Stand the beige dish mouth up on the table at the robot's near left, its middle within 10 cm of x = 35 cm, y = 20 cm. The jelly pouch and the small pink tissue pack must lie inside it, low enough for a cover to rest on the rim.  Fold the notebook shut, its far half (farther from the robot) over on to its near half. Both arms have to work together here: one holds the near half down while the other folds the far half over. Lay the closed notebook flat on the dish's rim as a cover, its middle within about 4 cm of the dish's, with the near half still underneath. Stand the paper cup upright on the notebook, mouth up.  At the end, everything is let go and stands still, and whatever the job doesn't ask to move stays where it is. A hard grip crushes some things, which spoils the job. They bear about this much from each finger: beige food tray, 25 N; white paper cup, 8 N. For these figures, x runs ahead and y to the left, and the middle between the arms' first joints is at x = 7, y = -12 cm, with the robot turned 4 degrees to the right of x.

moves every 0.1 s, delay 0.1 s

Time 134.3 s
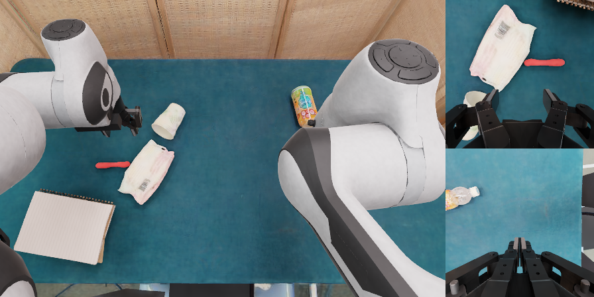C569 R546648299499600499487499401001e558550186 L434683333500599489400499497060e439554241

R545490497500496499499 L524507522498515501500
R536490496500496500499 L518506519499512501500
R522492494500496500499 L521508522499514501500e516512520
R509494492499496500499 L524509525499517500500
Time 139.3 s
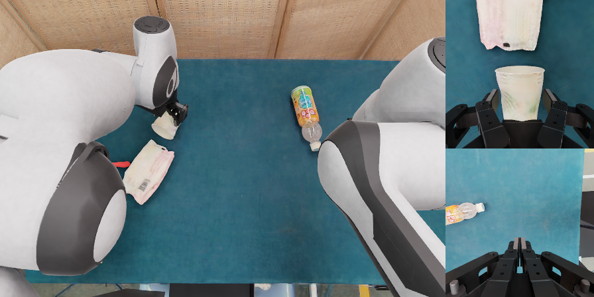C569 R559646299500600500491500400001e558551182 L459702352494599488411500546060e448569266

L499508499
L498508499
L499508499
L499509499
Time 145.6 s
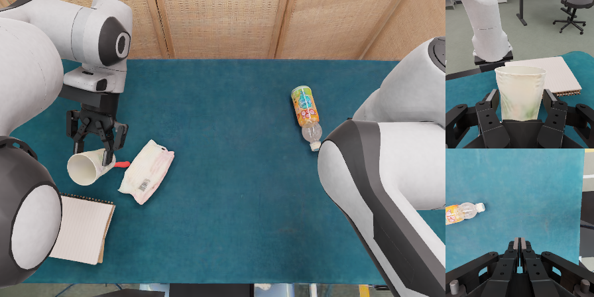C569 R559646299500600500491500400001e558551182 L424665306477555420404502529060e435563261

L476511483482496504500
L472511482480495505500
L478510488483496503500e489524528
L477513487482496503500e486527530
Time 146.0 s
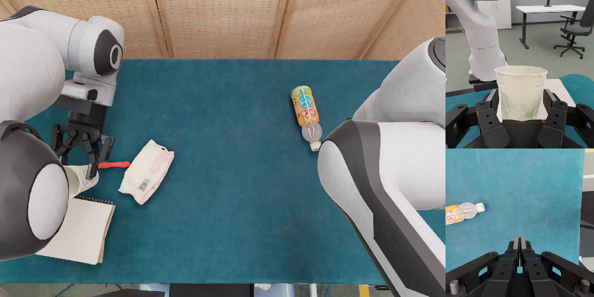C569 R559646299500600500491500400001e558551182 L415666298477538411403499525060e434567266

L475514484481495503500
L480513488484496502500
L482514483484496502500
L483514477484496503500
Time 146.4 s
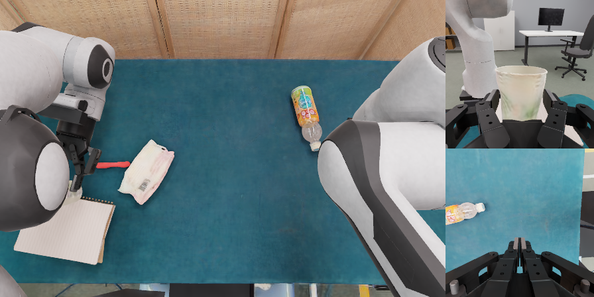C569 R559646299500600500491500400001e558551182 L407667291478521405402498522060e431572271

L483514473483496503500
L483519469483495503500
L485523469484495503500
L489522476488496502500
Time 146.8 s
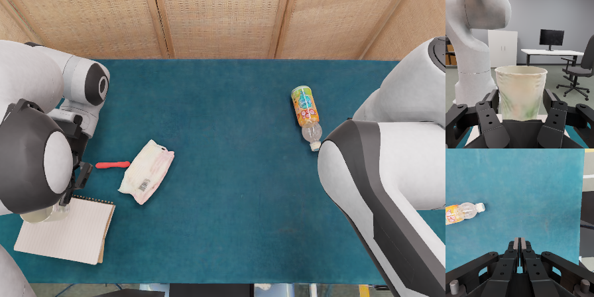C569 R559646299500600500491500400001e558551182 L402669283481505402402495519060e429576276

L494525485492497500500e487522516
L498526493495498498500e488520514
L500527498498499497500
L500526501499499497500
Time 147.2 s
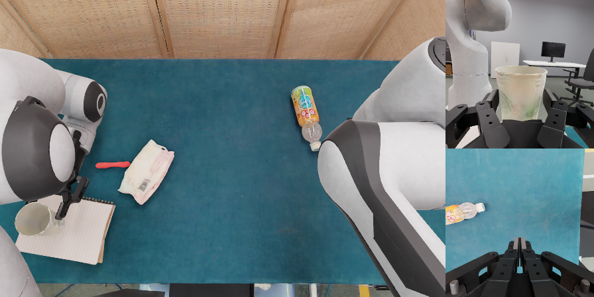C569 R559646299500600500491500400001e558551182 L399674277483496402402494517060e427581279

L501527503501499497500
L501527504501499497500
L501526505501499497500
L501525505501499497500
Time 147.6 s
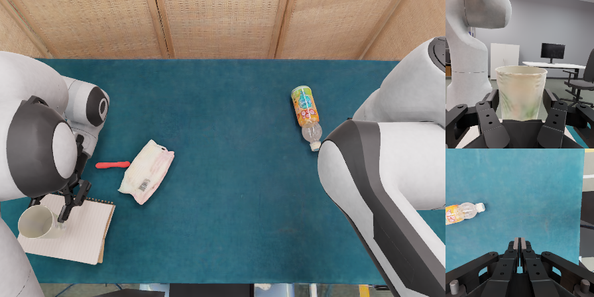C569 R559646299500600500491500400001e558551182 L399677276482495402402494518060e426583281

L501525505501498497500
L501526505502498497500
L501524505502498497500
L501521505502498496500
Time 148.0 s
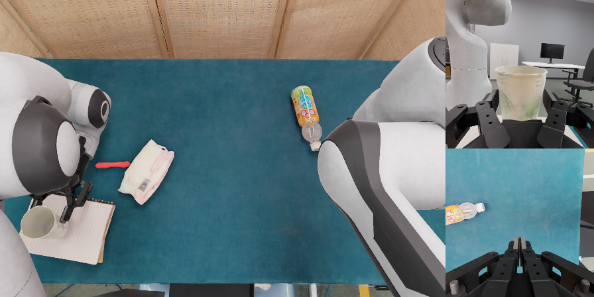C569 R559646299500600500491500400001e558551182 L399679276482494402402493518060e426584282

L502519505501498496500
L502518505501498496500
L502517505501498496500
L502517504501498496500
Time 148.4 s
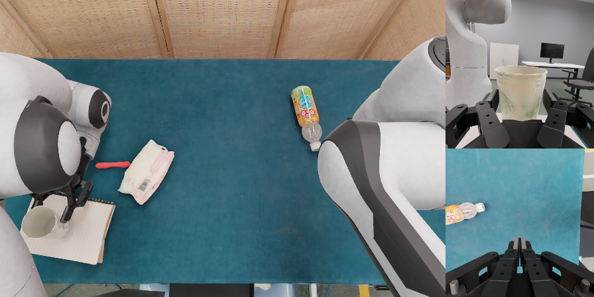C569 R559646299500600500491500400001e558551182 L399680277482495402402493518060e426585282

L502515503501498497500
L501511502501498497500
L502506501
L503502501
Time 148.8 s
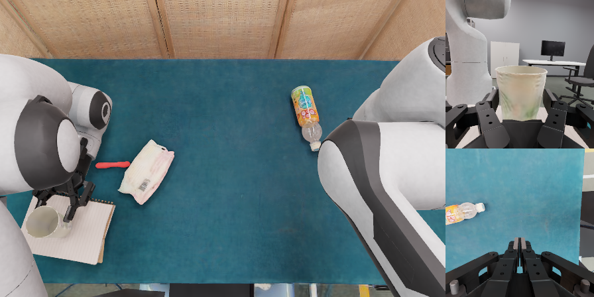C569 R559646299500600500491500400001e558551182 L398684277483496402402495517060e425588284

L503499501
L502498500
L501498500
L501498499
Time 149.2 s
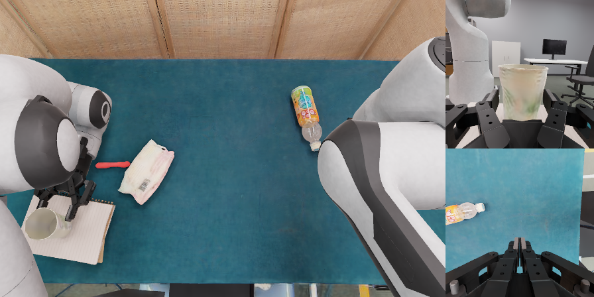C569 R559646299500600500491500400001e558551182 L399685278484496401401496517060e424588284

L501497499
L500497499
L500497499
L500497499
L500497499
L500497499
L500498499
L500498498
L500498498
L500499498
L500499498
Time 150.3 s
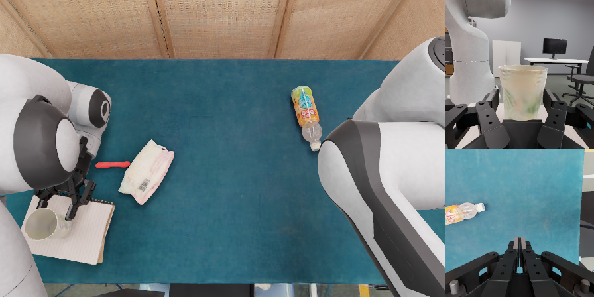C569 R559646299500600500491500400001e558551182 L399684278484497401401497516060e424588284

hold
hold
hold
hold
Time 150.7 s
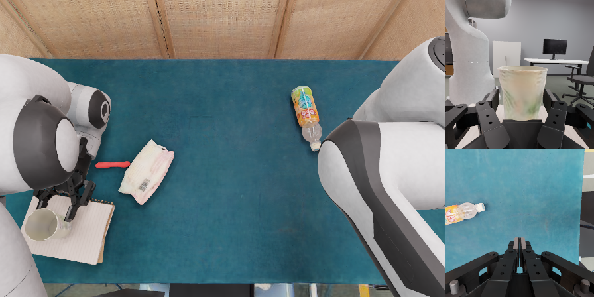C569 R559646299500600500491500400001e558551182 L399684278484496401401496516060e425587283

hold
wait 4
L500500500500500500525
L500500500500500500525
L500500500500500500522
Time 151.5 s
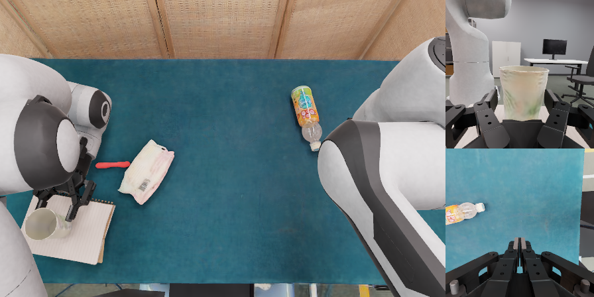C569 R559646299500600500491500400001e558551182 L399684278484496401401496516068e425587283

L500501500500500500512
hold
hold
hold
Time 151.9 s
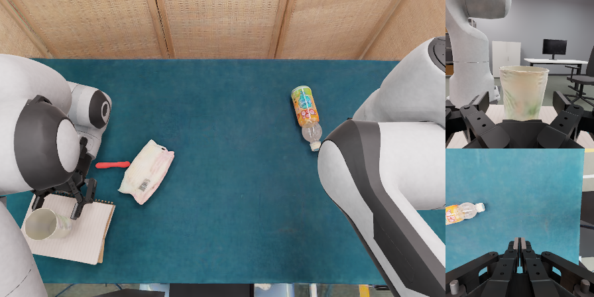C569 R559646299500600500491500400001e558551182 L399684278484496401401496516085e425587284

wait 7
L502500511
L503500522
L505500532
L506498538
L507490541
L507484542496499501500
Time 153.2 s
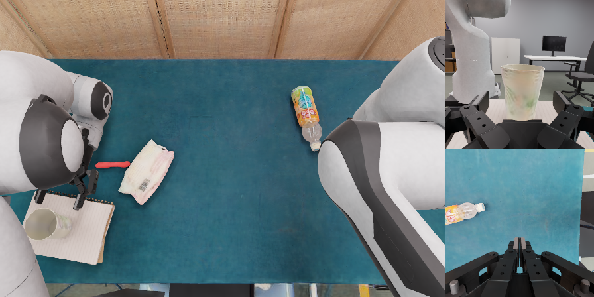C569 R559646299500600500491500400001e558551182 L400683284483499401402496517085e426589284

L507474542496499501500
L507466541497499501500
L505474531497499500500e495511506
L503484520e494511505
